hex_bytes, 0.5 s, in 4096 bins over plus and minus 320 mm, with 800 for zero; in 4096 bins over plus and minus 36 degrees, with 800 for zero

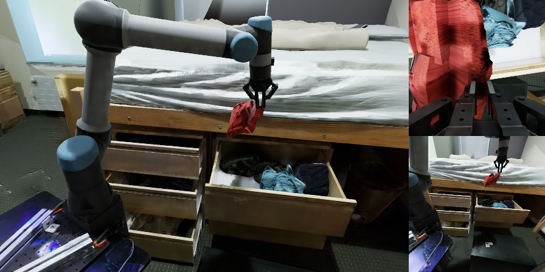R 214 338 882, 12 99 5, 96 -10 -27, 10. Camera 1432, 0 48 88, 100 0 0

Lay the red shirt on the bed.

7446AC40A595A10A3FFF5
